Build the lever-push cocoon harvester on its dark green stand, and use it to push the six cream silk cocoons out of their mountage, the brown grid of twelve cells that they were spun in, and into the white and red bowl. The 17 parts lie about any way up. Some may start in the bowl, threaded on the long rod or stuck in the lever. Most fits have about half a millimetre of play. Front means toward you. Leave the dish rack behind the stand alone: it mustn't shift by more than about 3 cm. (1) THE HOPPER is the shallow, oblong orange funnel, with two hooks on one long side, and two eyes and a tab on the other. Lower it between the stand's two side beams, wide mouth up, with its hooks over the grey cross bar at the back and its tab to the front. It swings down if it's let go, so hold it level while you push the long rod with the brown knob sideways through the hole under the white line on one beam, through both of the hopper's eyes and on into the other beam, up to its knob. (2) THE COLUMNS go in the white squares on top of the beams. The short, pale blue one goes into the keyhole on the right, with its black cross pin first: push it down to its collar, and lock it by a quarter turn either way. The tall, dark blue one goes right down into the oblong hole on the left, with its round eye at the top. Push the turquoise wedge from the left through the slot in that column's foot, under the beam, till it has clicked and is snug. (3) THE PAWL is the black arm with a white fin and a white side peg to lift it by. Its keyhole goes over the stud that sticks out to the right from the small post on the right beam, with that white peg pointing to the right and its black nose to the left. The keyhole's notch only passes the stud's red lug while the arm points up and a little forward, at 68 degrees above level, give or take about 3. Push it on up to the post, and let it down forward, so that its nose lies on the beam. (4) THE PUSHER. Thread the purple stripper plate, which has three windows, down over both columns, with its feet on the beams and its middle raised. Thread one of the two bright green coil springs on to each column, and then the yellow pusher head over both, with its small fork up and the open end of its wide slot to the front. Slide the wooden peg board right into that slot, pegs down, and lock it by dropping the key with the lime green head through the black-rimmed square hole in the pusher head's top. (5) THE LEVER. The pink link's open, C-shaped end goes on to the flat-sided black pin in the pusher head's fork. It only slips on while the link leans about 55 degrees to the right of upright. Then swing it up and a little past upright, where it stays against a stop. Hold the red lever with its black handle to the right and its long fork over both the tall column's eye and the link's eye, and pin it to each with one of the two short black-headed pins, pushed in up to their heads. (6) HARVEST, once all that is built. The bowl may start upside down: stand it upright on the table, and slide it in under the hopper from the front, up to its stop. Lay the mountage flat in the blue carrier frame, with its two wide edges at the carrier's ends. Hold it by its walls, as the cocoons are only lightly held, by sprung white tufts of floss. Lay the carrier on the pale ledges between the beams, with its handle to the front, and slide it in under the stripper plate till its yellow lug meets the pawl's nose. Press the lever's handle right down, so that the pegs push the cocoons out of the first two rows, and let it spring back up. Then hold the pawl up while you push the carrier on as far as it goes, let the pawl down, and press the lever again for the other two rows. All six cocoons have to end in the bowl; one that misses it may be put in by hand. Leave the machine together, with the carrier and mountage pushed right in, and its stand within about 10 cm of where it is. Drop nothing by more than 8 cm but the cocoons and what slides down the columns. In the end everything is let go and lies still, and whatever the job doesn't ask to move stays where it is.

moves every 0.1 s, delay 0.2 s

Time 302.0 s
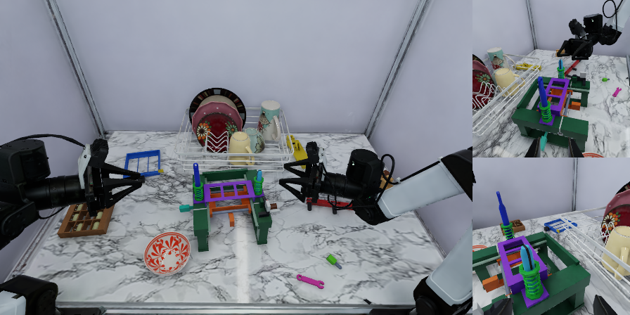C539 R533624374408510537538506592065 L450603347589518543542506410024

R541523531489530493500
R542524530490530493500
R544524531490529493500
R545524532491529492500
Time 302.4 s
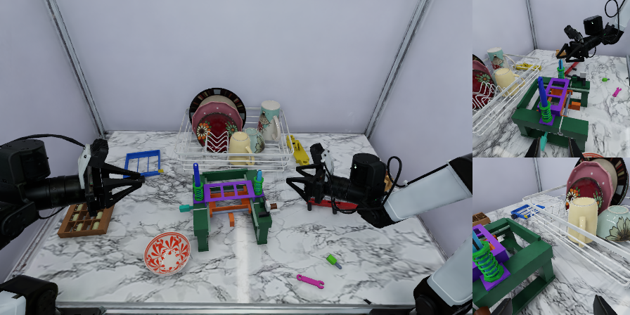C539 R542632381421521557560511579065 L450603347589518543542506410024

R545525534491529492500
R544526535491529491500
R534519529493522494500
R532514534494522494500
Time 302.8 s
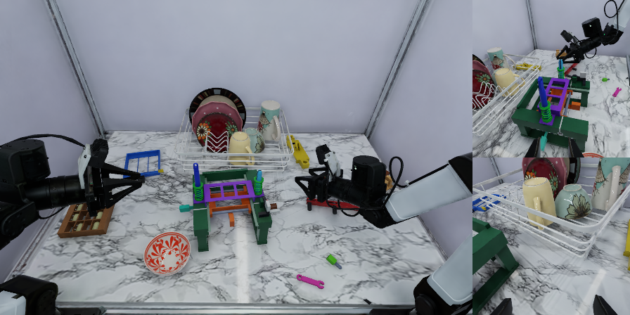C539 R554641389442534574581511558065 L450603347589518543542506410024

R532511539496521494500
R529509537496520495500
R528511540496519494500
R526511542496518494500
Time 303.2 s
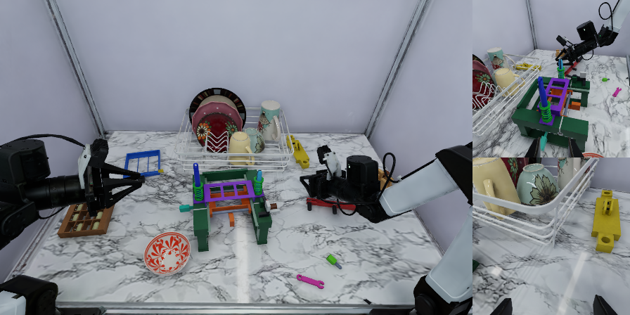C539 R559646396456541580589508545065 L450603347589518543542506410024

R525511548497518494500
R523510549497517495500
R519509544498515496500
R516506539498512497500
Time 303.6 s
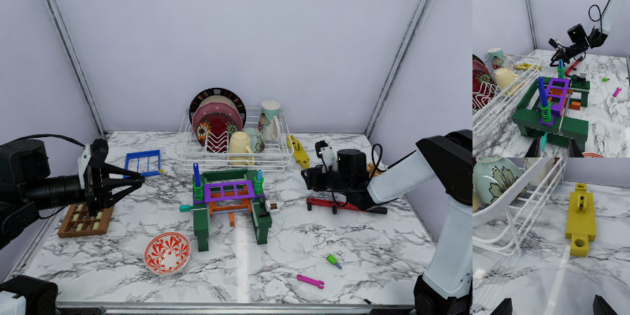C539 R564651408470547583595504532065 L450603347589518543542506410024

R514504532499510498500
R513502527499508499500
R512501524499507499500
R510499522500506500500
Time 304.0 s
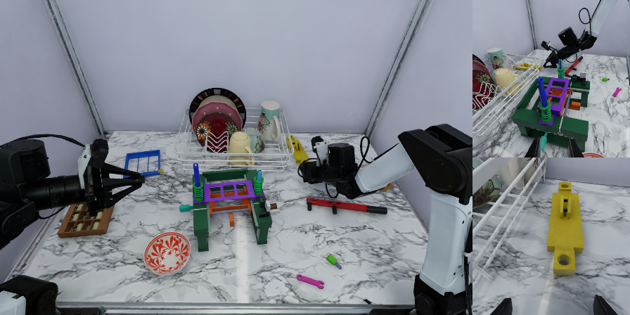C539 R565654418479549584597501524065 L450603347589518543542506410024

R510498520500506500500
R510498518500506500500
R510498517500505500500
R510498517500505500500
